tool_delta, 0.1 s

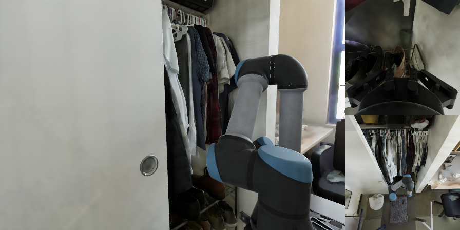R 326 427 971, -42 64 64, 84 0 55, 38. Camera 403, 0 11 99, 100 3 0

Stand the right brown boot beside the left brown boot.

R507498550502496499499
